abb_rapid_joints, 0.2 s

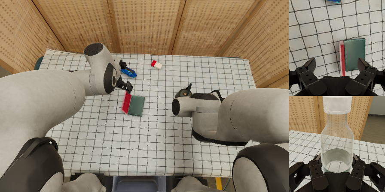R joints -5 6 6 -153 -91 117 110, 404 -429 130, 19 -88 -43, -98 -22 2, 56. L joints -35 8 21 -138 -21 144 -30, 475 110 118, -3 -17 -99, -20 -96 17, 85. Camera 140 -12 874, 38 0 -93, 3 -100 1
T_ROB_R: MoveAbsJ [-5.2,5.9,5.8,-153.0,-91.1,117.3,110.2], vmax, fine, tool0;
T_ROB_R: g_MoveTo 56.1;
T_ROB_L: MoveAbsJ [-34.9,7.7,20.7,-138.0,-21.3,143.8,-30.0], vmax, fine, tool0;
T_ROB_L: g_MoveTo 84.9;

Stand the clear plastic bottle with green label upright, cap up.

T_ROB_R: MoveAbsJ [-4.9,8.1,5.9,-152.0,-93.0,116.8,112.6], vmax, fine, tool0;
T_ROB_R: g_MoveTo 16.2;
T_ROB_L: g_MoveTo 85.0;
